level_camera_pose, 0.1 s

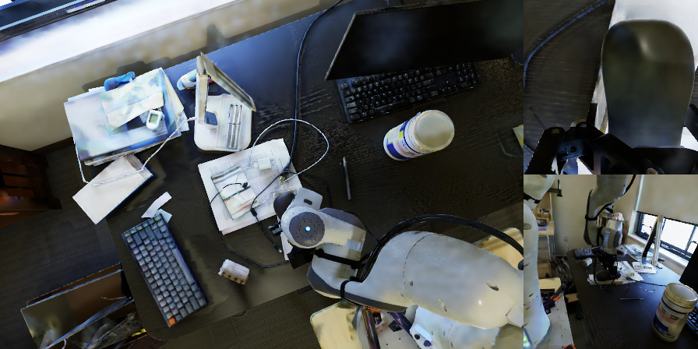R 92 1020 -51, 1 100 0, -91 1 -42, 88. Camera 1048, 0 100 8, 100 0 0
R523755237501600500409501458088

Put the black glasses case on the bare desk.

R523755237501600500409501459088
